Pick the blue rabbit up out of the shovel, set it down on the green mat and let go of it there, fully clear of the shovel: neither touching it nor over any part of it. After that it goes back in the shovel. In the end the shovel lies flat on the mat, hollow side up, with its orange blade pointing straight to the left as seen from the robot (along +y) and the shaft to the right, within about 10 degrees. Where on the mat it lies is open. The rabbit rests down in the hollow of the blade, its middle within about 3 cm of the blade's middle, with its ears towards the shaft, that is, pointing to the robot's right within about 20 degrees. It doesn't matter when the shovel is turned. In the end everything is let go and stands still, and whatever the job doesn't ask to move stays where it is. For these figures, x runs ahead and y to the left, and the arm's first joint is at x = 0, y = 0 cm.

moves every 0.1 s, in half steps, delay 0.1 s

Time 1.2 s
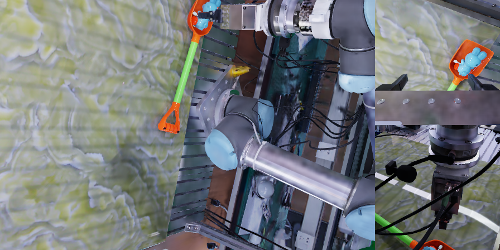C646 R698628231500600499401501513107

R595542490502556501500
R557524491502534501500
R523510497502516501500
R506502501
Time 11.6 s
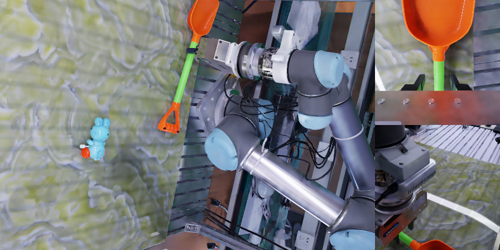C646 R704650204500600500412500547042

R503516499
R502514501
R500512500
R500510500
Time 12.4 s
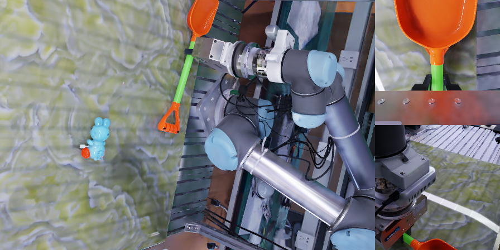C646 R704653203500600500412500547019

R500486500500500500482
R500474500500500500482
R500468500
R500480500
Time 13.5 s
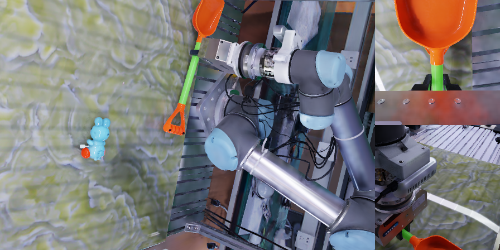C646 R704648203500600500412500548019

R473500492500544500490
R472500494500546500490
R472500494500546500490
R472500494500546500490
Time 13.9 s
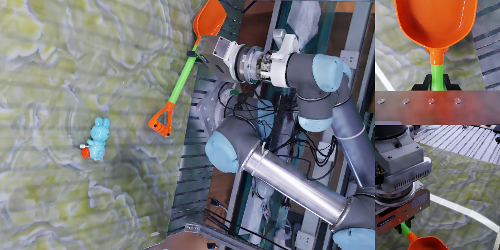C646 R699648202500600500428500569019

R473500492500544500490
R473500492499544502490
R473500492499544502490
R472500494500544500490
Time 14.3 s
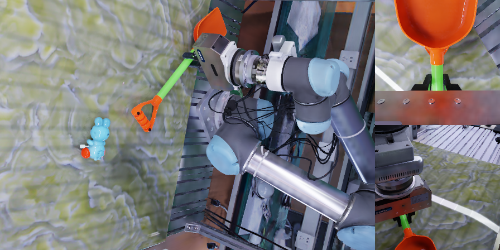C646 R694648201500600500451500587019

R470500493500544500490
R472500494500544500490
R473500492500546500490
R473500492500546500490
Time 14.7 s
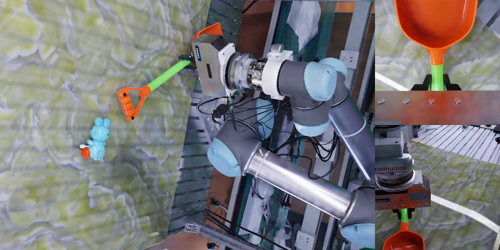C646 R689648200500600500477500597019

R483500494500544500490
R494500499500544500490
R500500500500560500490
R498500499500574500490
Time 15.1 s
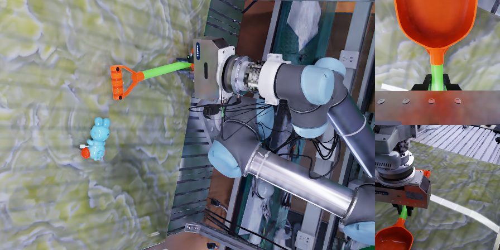C646 R686648199500600500507500600019

R498500499500596500490
R498500499500608500490
R500500500500618500490
R500500500500618500490
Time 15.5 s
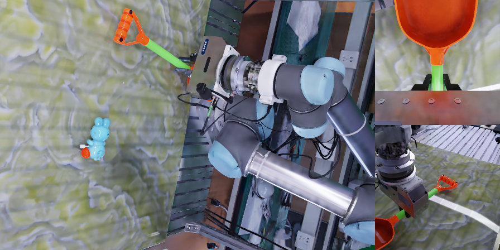C646 R686648199500600500564500577019

R500500500500618500490
R500500500500618500490
R500500500500606500490
R501500503500594500490
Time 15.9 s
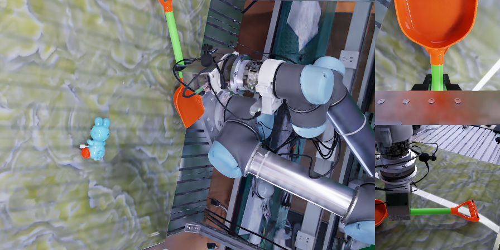C646 R686648199500600500599500513019

R501510503500568500490
R501520503500550500490
R501522498500528500490
R503518499500516500490
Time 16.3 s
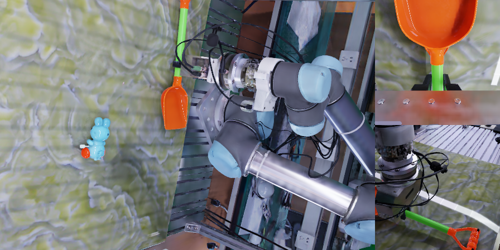C646 R686650199500600500596500471019

R503514499
R503512499
R501508498
R501504498498500499522
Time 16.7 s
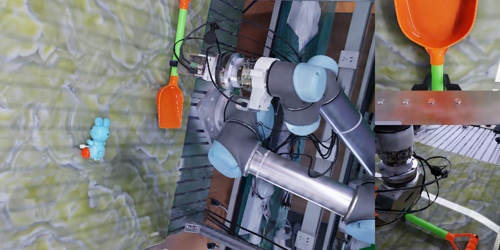C646 R686652199499600500594501466019

R501502498498500499522
R501498498500500500521
R500496500500500500507
R500486500500500500522
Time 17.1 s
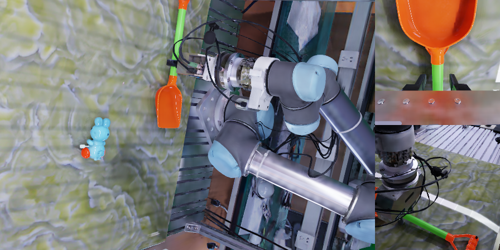C646 R686652199499600500594501466043

R501478498498500499520
R500472500500500500511
R498472499
R493474497
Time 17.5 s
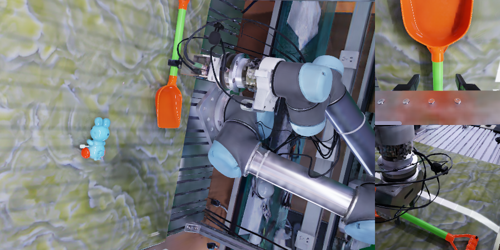C646 R686649199500600500594500466063

R487474494
R491484496
R496494498
hold
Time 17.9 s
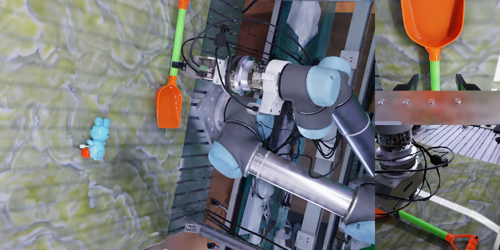C646 R685645199500600500594500466063

hold
R485496500
R444486498
R382476492500498500500
R326472476
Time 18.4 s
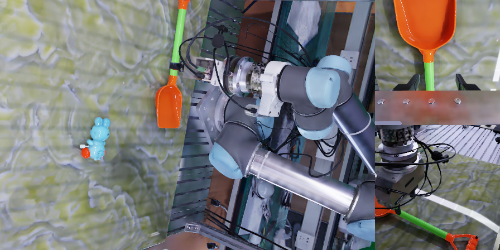C646 R678643199500600500594500466063

R291478448501496498500
R278490418
R291504395
R328514395
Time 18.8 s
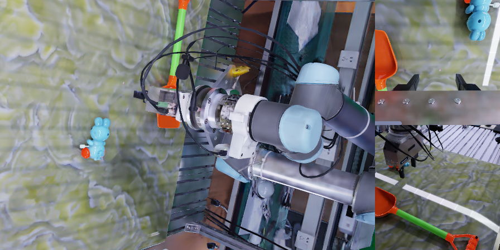C646 R641640188500600500595500468064

R389514421500498500500
R451508462
R489502491
hold
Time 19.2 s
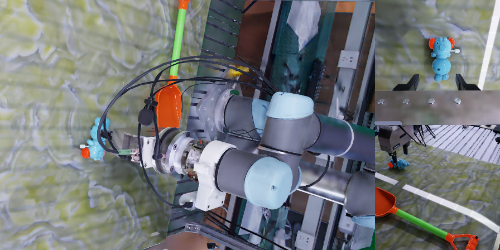C646 R622642176500600500595500469064

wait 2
R493508497
R486514496
R485522495
R489524495
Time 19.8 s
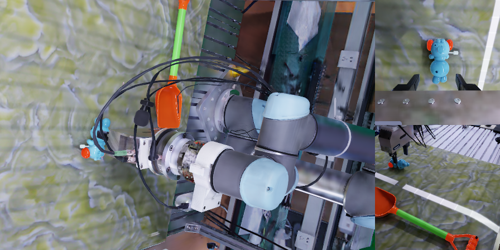C646 R621643175500600500595500469064

R494528495
R497530497
R500520500
R501518498
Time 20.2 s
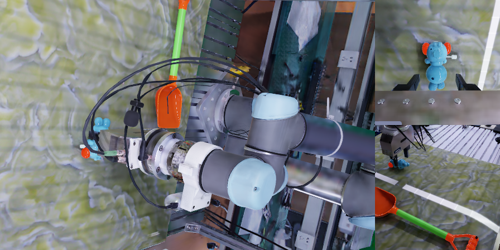C646 R619648175500600500595500469064

R503518499
R501520498
R502518501
R500516500
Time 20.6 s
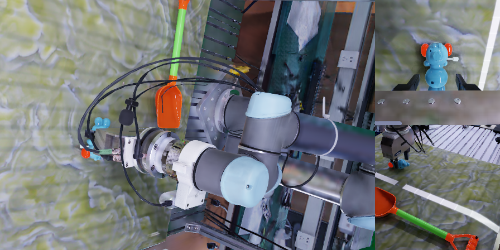C646 R619651175500600500595500469064

R503510499500500500460
R503502499500500500460
R503498499500500500460
R500496500500500500461
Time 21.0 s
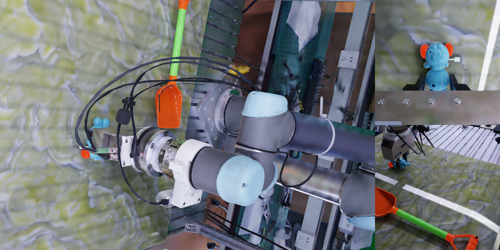C646 R619652175500600500595500469040

R500484500500500500461
R502472501500500500461
R502472501
R506476501
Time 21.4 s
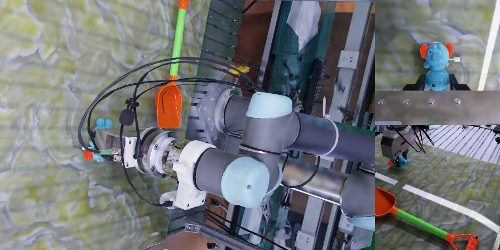C646 R619649175500600500595500469040

R511478501
R509482500
R504492500
hold
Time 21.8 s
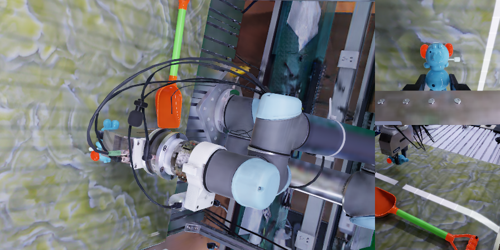C646 R621646175500600500595500469040

hold
R516496507496500498490
R559492525490500498490
R617488542479502497490
R664486544471502500490
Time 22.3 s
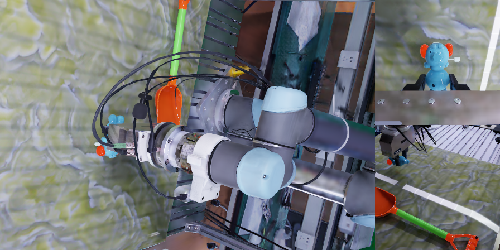C646 R627645177501600496595498469040

R684486529465504504490
R683488504462506511490
R660492481464508516490
R625496467470508522490
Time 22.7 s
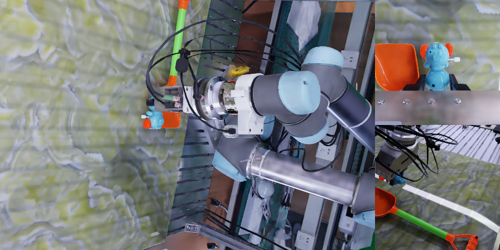C646 R660643181497597474594494467040

R586498465478508519490
R549500474487506514490
R521500488495502506490
R506502496
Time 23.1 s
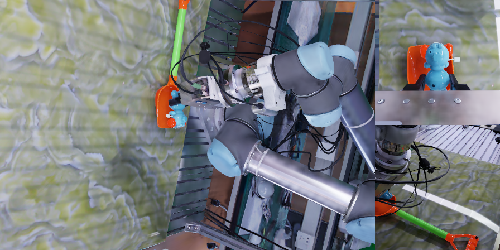C646 R675642176486592463593500463040

hold
hold
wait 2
R506510501
R513520500
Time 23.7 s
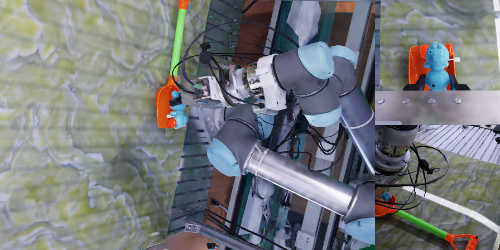C646 R675643176485592463593500464040

R515520500
R509520500
R504522502
R502524501
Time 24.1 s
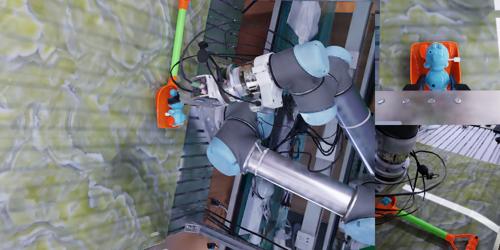C646 R677646176485592463593500464040

R502518501
R503512499
R501508498
R500504500500500500514
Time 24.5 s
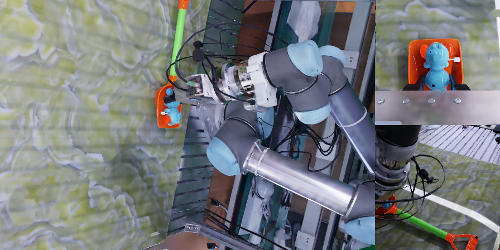C646 R677649176485592463593500464040

R500500500500500500514
R500496500498500499515
R500494500498500499506
R499484502500500500509
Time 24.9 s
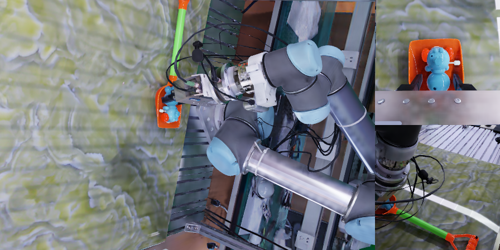C646 R677649176485591462593500464055

R500474500500500500507
R500466500
R500466500
R499468502502500501540
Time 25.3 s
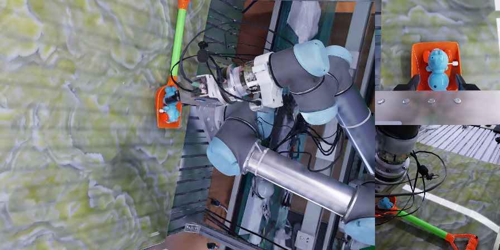C646 R678645176486591462593500464063

R499468502502500501540
R499468502500500500529
R500466500500500500510
R500466500
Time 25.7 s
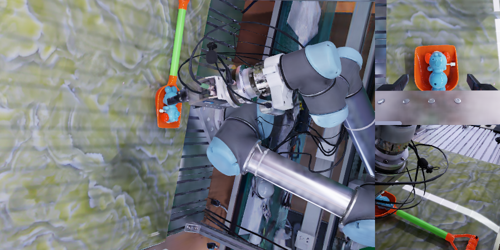C646 R677639176485592462593500464104

R500466500
R499480502
R499492502
hold
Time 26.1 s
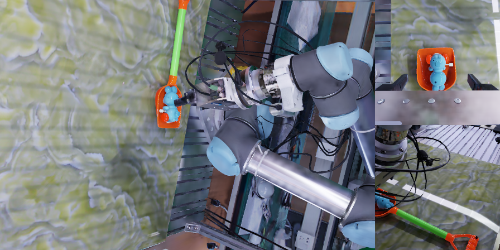C646 R677634176485592463593500464106

hold
hold
hold
hold
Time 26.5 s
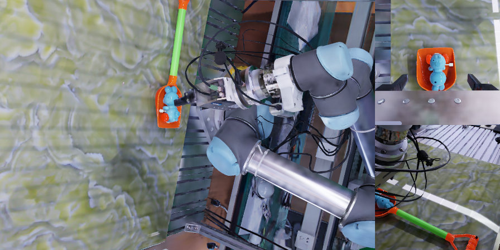C646 R677634176485592463593500464106

hold
hold
hold
hold
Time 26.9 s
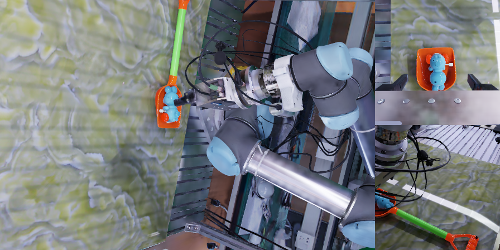C646 R677634176485592463593500464106

hold
hold
hold
hold
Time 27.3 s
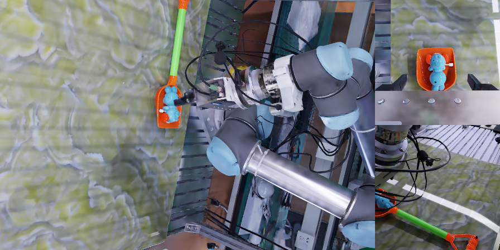C646 R677634176485592463593500464106

done
